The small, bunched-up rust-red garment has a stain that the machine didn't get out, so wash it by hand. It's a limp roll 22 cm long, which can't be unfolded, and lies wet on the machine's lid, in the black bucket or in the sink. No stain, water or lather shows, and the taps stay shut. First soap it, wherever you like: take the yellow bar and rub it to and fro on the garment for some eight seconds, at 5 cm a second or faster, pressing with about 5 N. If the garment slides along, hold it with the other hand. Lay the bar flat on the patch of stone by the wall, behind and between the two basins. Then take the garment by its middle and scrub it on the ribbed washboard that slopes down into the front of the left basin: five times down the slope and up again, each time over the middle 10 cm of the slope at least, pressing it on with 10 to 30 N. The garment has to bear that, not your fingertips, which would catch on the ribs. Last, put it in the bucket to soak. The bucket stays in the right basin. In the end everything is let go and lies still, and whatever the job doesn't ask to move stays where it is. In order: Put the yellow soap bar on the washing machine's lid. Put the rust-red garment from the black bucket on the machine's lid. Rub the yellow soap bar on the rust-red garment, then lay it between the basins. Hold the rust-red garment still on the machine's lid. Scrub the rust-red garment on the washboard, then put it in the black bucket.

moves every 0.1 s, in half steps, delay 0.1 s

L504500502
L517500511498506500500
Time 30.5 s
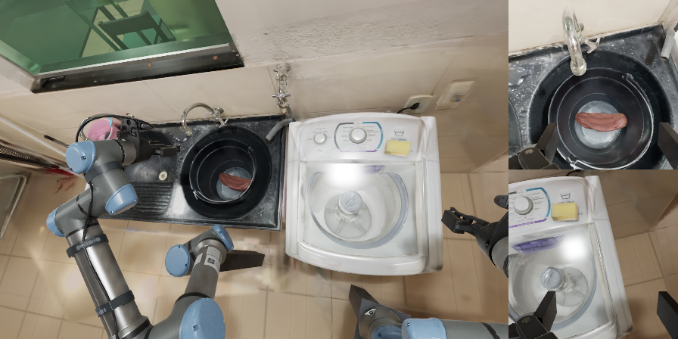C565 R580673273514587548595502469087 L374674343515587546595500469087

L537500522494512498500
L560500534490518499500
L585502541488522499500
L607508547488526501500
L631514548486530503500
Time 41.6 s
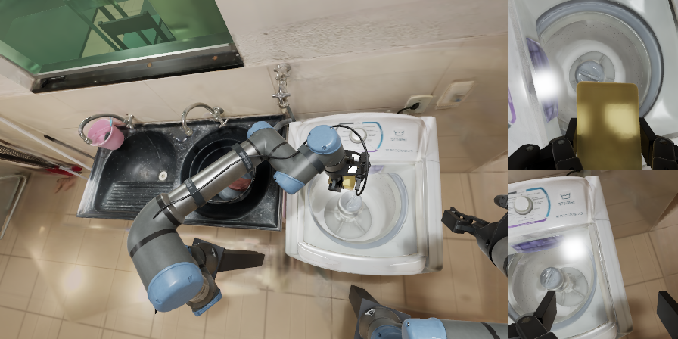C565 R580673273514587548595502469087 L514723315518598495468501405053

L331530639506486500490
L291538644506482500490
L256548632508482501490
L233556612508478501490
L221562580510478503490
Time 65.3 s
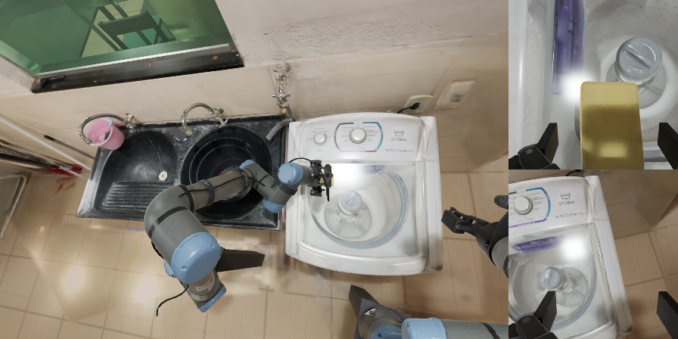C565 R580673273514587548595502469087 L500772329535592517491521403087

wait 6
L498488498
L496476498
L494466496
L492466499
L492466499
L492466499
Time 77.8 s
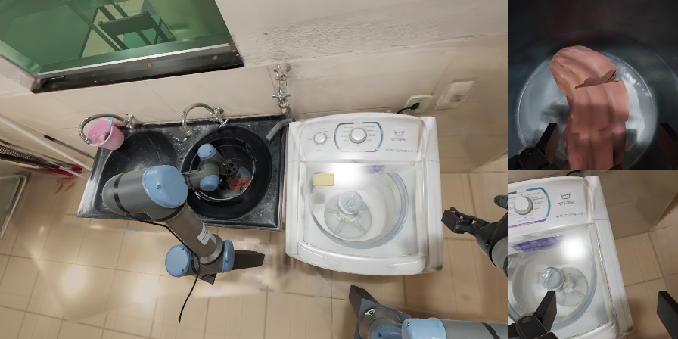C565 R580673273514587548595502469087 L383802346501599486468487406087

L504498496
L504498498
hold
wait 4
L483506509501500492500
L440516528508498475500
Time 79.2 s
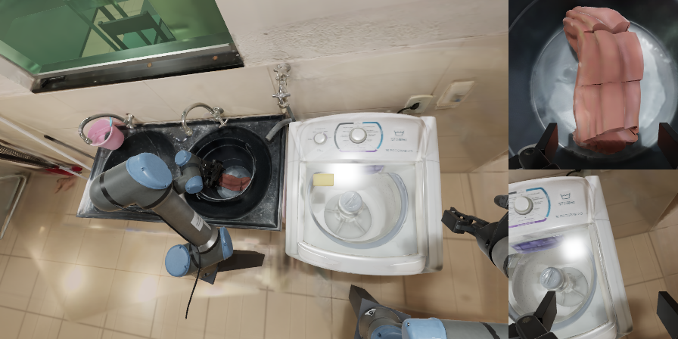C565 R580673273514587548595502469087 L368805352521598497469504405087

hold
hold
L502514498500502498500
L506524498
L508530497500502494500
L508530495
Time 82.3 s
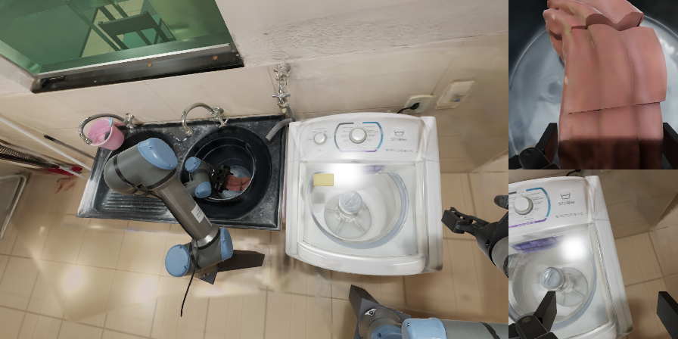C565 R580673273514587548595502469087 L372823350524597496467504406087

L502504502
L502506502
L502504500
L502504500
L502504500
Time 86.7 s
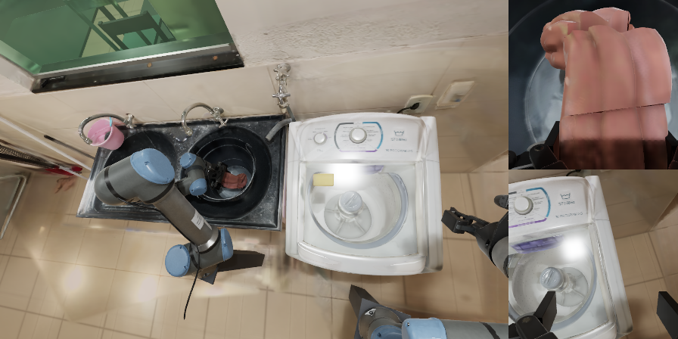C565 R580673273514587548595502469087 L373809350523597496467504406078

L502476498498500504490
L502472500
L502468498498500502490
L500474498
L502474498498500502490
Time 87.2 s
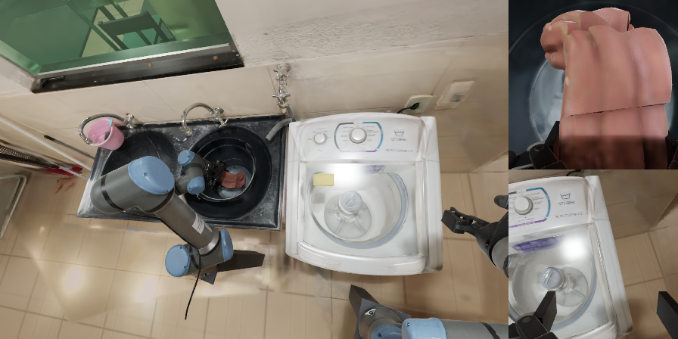C565 R580673273514587548595502469087 L373803349522598495467502406078

L502472498
L502468500498500504490
L500476500
L500486500
L500496500
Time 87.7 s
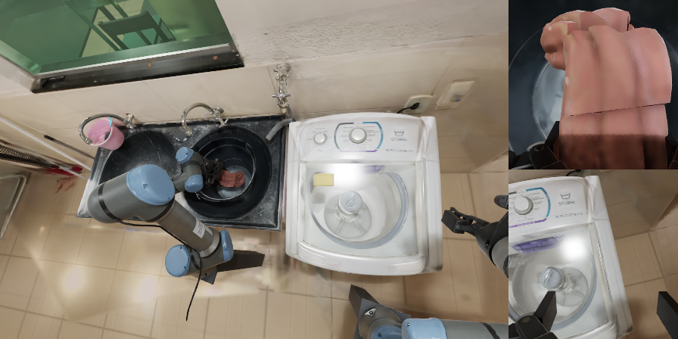C565 R580673273514587548595502469087 L373797349520598494467500406078

hold
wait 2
L500492500
L498468500500498502490
L496434502502496504490
L494402500504492506490
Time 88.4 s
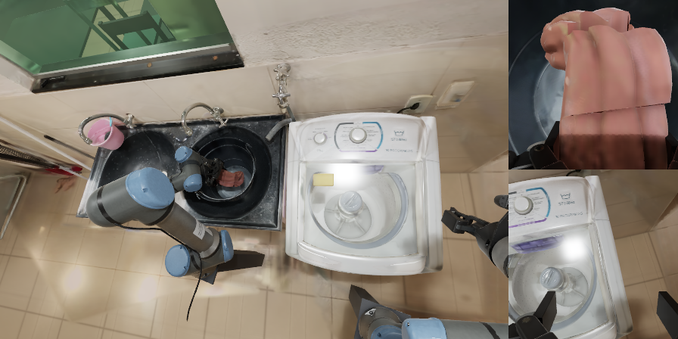C565 R580673273514587548595502469087 L373793349519598494468500405078

L495376492504490506490
L499356478506488506490
L502342464507488508490
L506338445509486507490
L511342429509486507490
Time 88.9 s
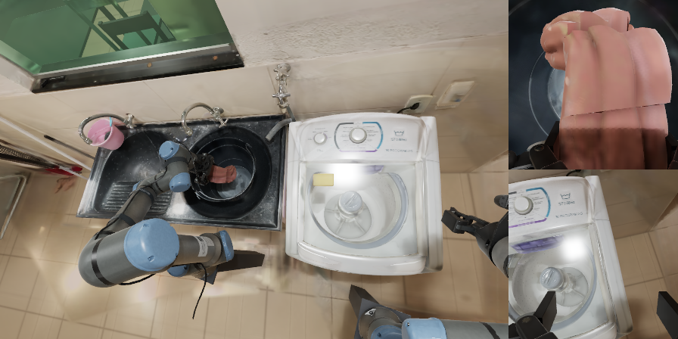C565 R580673273514587548595502469087 L373763344515599499476503403078

L516352415509486507490
L518368405507486508490
L522386400506486506490
L522410402506488506490
L520430414506490504490
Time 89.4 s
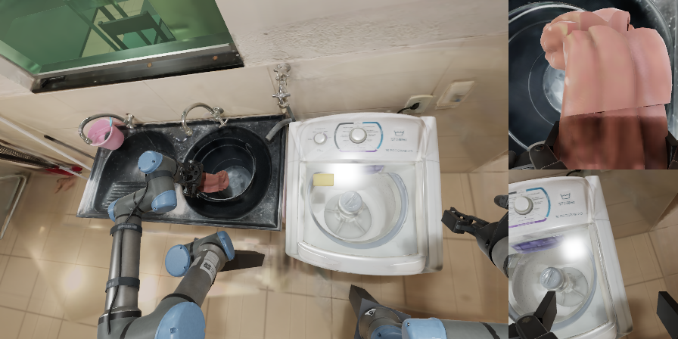C565 R580673273514587548595502469087 L377732323509599506487507401078

L516452433504492504490
L509472457
L503488482
L500496496
hold
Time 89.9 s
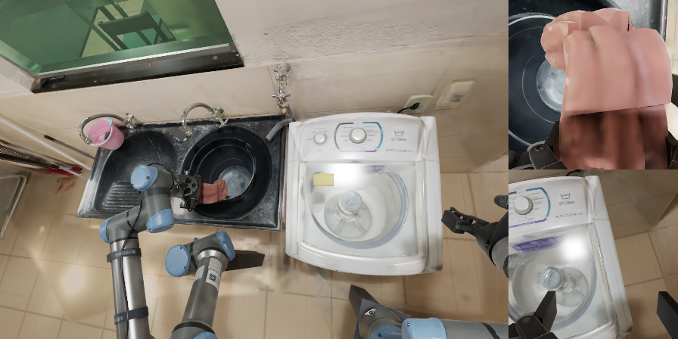C565 R580673273514587548595502469087 L380724311507599509491509401078

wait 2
L502498504
L513494513
L528488526
L545482541498500500490
L564480554
L586482563496500498490
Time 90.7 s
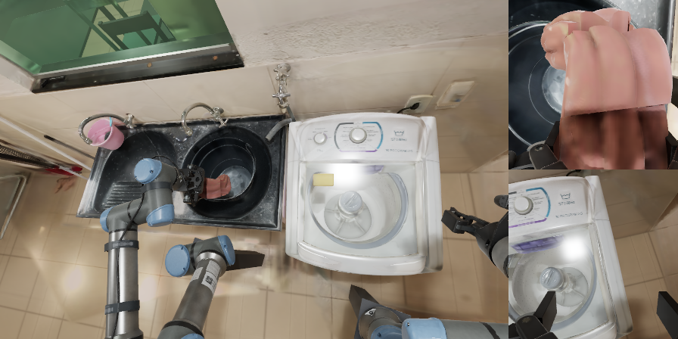C565 R580673273514587548595502469087 L385721317507599508491509401078

L613490567494500498490
L643498569494500500490
L674512563494500502490
L701526547
L726542523496500502490
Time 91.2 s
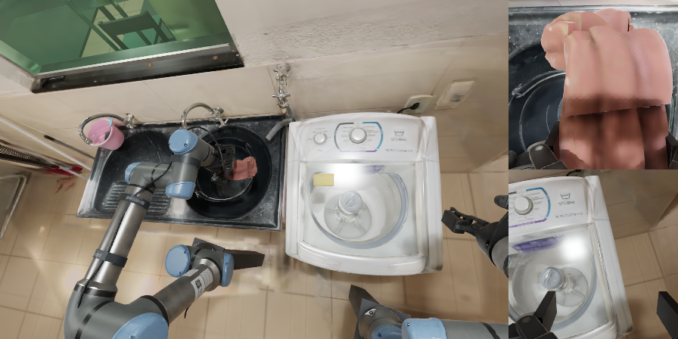C565 R580673273514587548595502469087 L417720332507600504491505401078

L744558496
L754574463496500502490
L754588431
L744596402498500502490
L723600379
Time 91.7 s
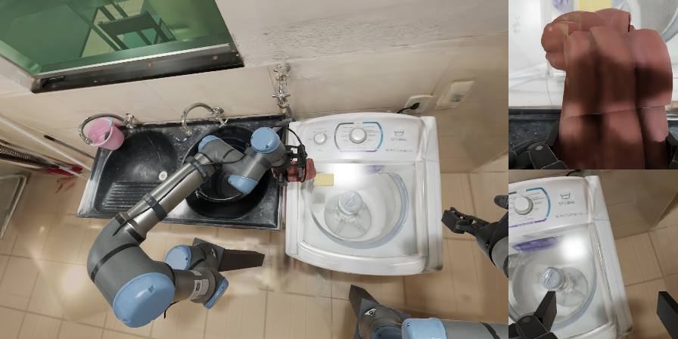C565 R580673273514587548595502469087 L473736326505600502491502400078

L694598367500500504490
L662592365
L626582378
L590564402
L552540438
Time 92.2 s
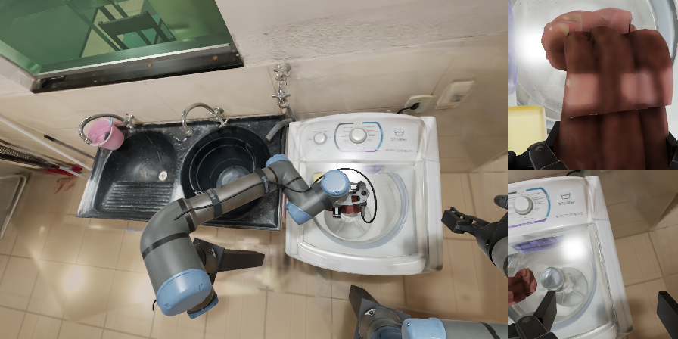C565 R580673273514587548595502469087 L512756297504600502491502400078

L522516472
L506504494
hold
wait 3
L498514502
L496524504502500498490
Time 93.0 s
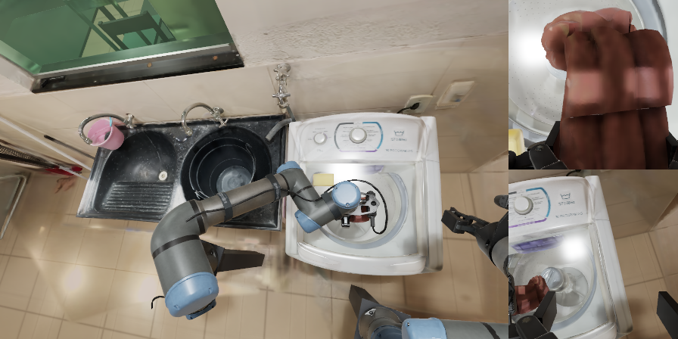C565 R580673273514587548595502469087 L517760292504600502491502400078

L494532506504502496490
L491532509504500496490
L491532511504500496490
L489528509
L485524509502500496490
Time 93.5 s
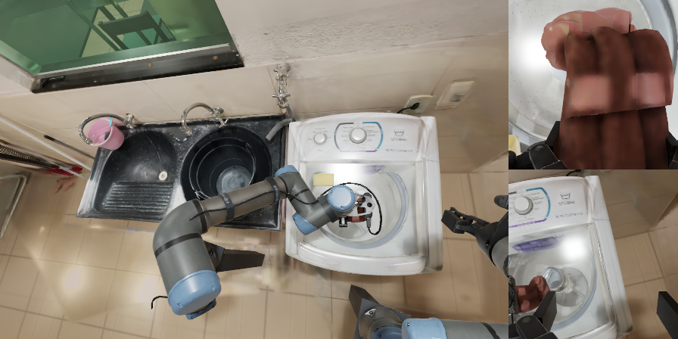C565 R580673273514587548595502469087 L516766293507600505491505401078

L478520507
L474518508
L474514506500500498490
L474516508
L474514508500500496490
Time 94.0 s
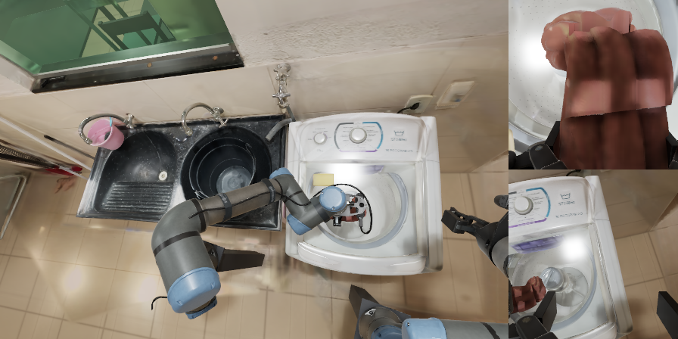C565 R580673273514587548595502469087 L511771295508600505491506401078

L476514508
L474514506
L476516508500500496490
L474516508500502494490
L478518507499502492490
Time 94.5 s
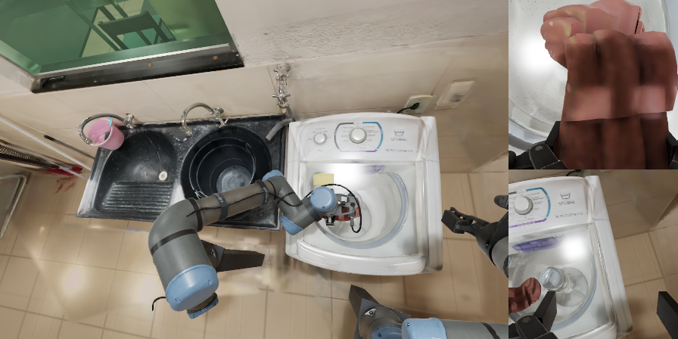C565 R580673273514587548595502469087 L505776296510599505491506401078

L480518507497500490490
L500516506497500486490
L516514503499500482490
L530512500499502480490
L528512500499500482490
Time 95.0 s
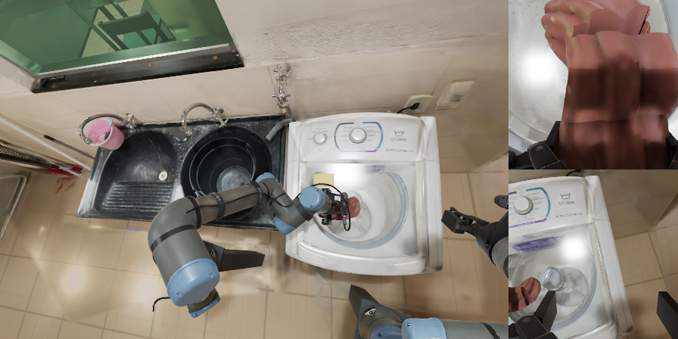C565 R580673273514587548595502469087 L505779297521598504491506401078

L528510500497502484490
L528512498497500486490
L528512498497502488490
L528512498499500490490
L516508499
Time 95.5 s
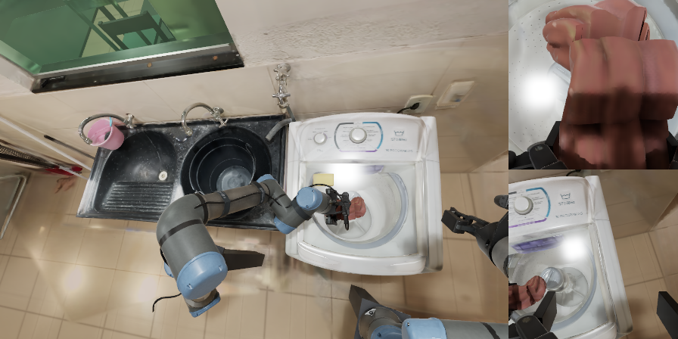C565 R580673273514587548595502469087 L512781297533594502491506401078

L506504498
L500502496498500500514
L500502496498500500510
L500502498498500500510
L498500500500500500506
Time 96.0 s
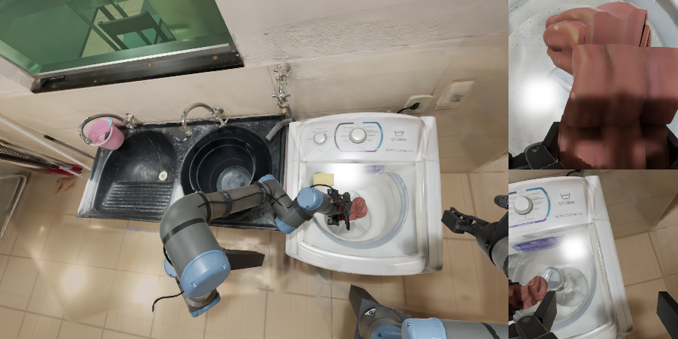C565 R580673273514587548595502469087 L514782297534594502491506401084

hold
hold
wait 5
L498488500
L496476498
L494468496
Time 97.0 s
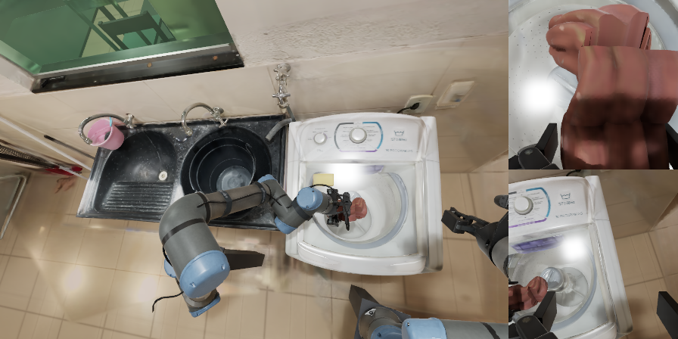C565 R580673273514587548595502469087 L514781297535594502491506401088

L494470494
L494470494
L494470494
L492470495
L492470495
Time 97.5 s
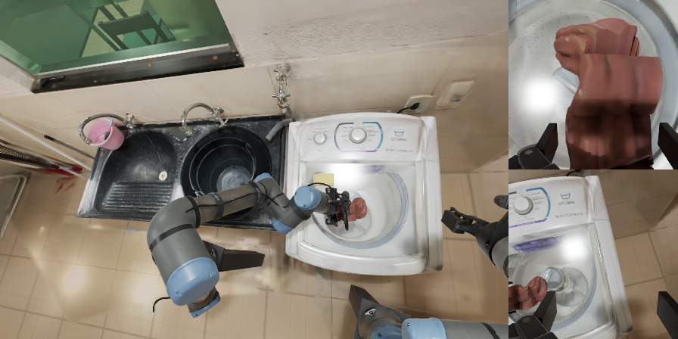C565 R580673273514587548595502469087 L512773296535594502491506401088

L494482496
L496480496
L496478496
L494468496
L494470496
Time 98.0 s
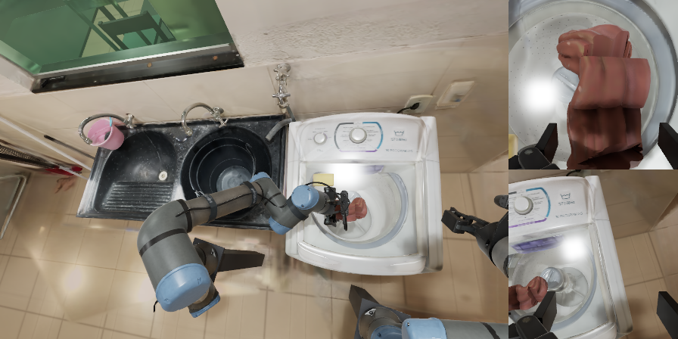C565 R580673273514587548595502469087 L511768295535594502491506401088

L494468496
L496476496
L498488498
hold
hold
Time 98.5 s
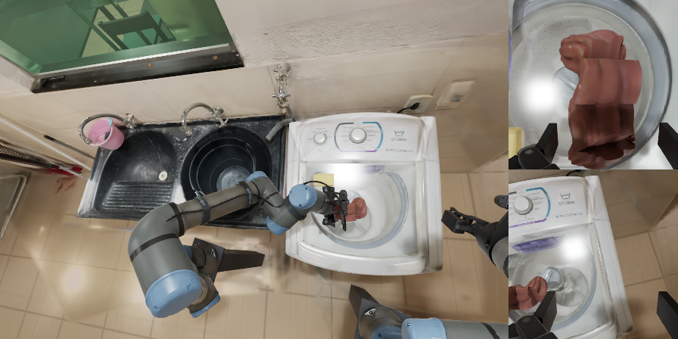C565 R580673273514587548595502469087 L510762294535594502491506401088

hold
L496504500507498510460
L490510503513498521460
L488514501518496527460
L486516501518496527460
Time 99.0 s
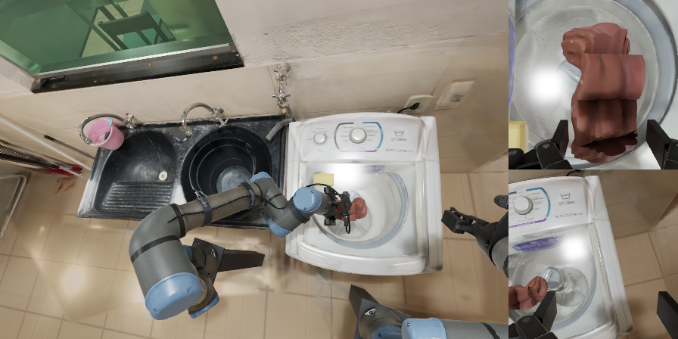C565 R580673273514587548595502469087 L509763295527596508491510401063

L488514499518496527473
L488514499518496529483
L496520500511498517500
L502528502505500508500
L510528503
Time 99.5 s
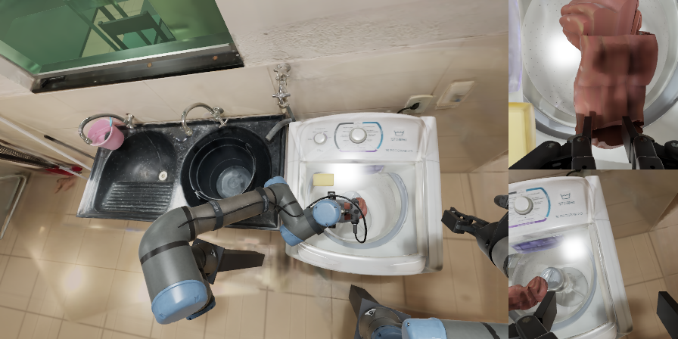C565 R580673273514587548595502469087 L507766295509598520491521403029

L512526503
L516524503
L514526499
L512528497
L514524499
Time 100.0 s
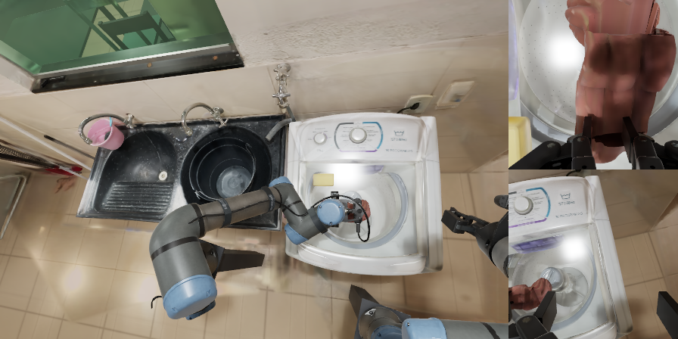C565 R580673273514587548595502469087 L510771297509598520491521403029

L510516499
L504508498
L504492494
L507480491
L509470489
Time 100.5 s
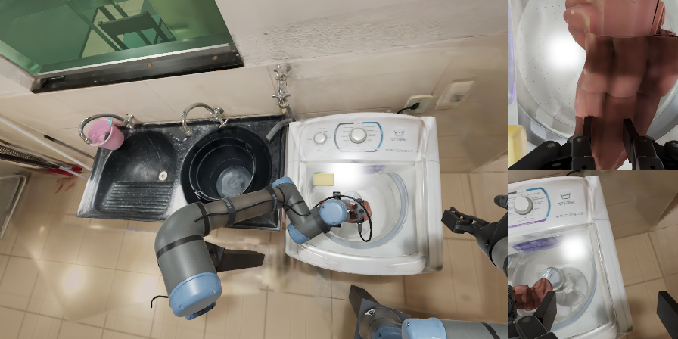C565 R580673273514587548595502469087 L512773296508598520491521403029

L509468489
L509470489
L507480491
L514486493
L522490493
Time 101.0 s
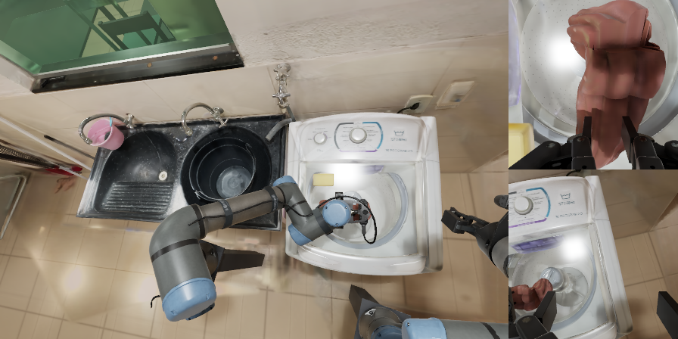C565 R580673273514587548595502469087 L514767295508598520491521403029

L528490492
L523496490
L522496493
L520496493
L514498495
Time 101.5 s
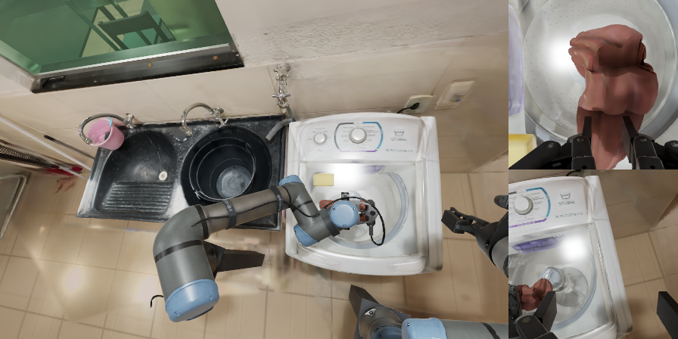C565 R580673273514587548595502469087 L519764293509598520491521403029

L512500493
L514502495
L516502493
L514502495
L510502495
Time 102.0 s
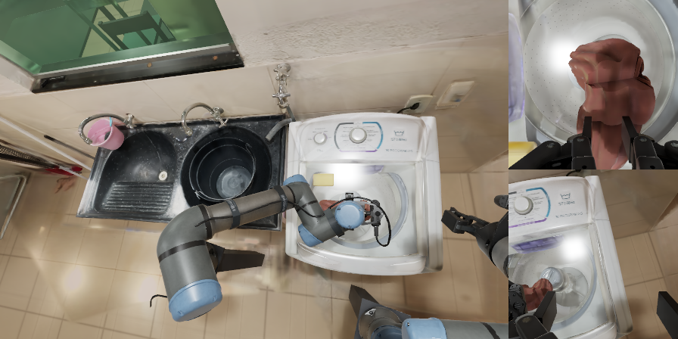C565 R580673273514587548595502469087 L522764293509598520491521403029

L510502495
L510502495
L510502495
L508502497
L506502496
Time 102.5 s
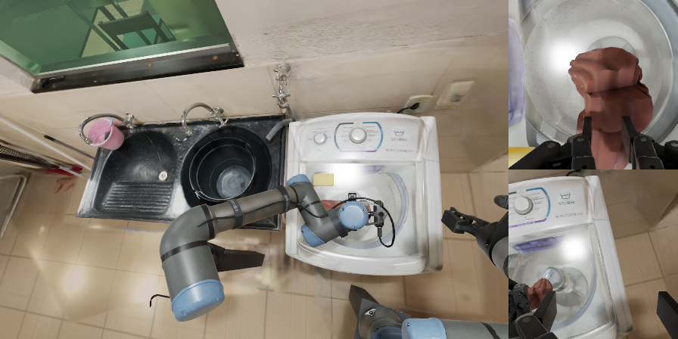C565 R580673273514587548595502469087 L525763292509598520491521403029

L506502496
L506504496
L506504498
L504504498
L504502496
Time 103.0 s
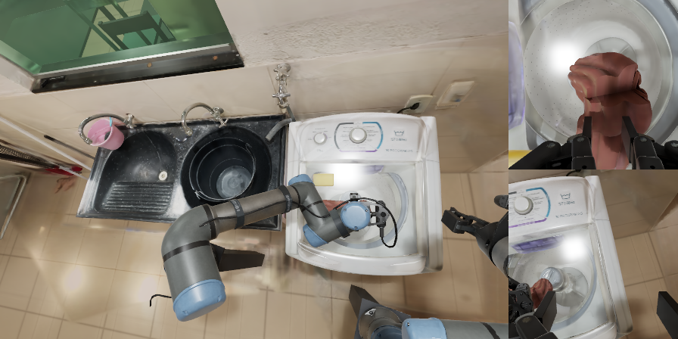C565 R580673273514587548595502469087 L526763292509598520491521403029

L504502496
L506502496
L506504498
L506504496
L506504498
